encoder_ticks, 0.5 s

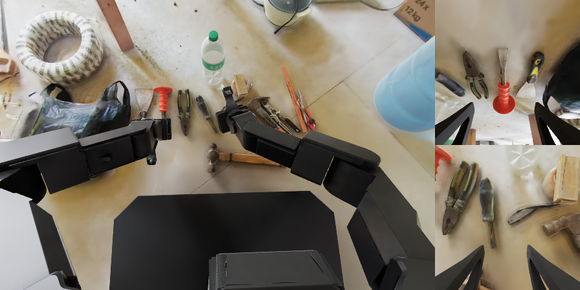R joints -37 14 80 -70 -62 -36 31, 465 -26 122, 47 21 -85, 31 -95 -6, 51. L joints 48 -38 -94 90 -85 -53 21, 417 217 147, 35 2 -94, 0 100 2, 71. Camera 156 42 951, 24 -4 -97, -4 -100 3
1621,2209,2953,1251,1338,1635,2401,51,2593,1620,978,3072,1081,1441,2290,71

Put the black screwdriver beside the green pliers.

1618,2268,2962,1150,1350,1610,2429,52,2593,1620,978,3072,1081,1441,2290,72
